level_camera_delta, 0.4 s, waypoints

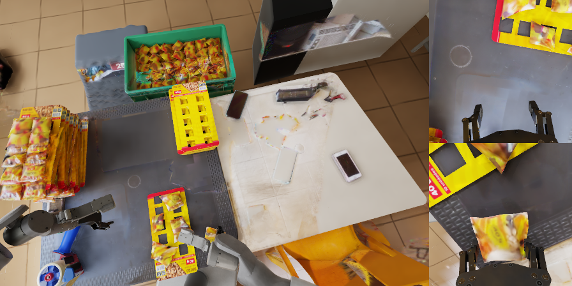R 2 857 -123, -7 100 1, 24 0 97, 68. L -394 764 -19, 23 97 11, 44 0 -90, 72. Camera 907, -1 95 31, 100 1 0

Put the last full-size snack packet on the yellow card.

R416500439501525500496 L500500500500500500501
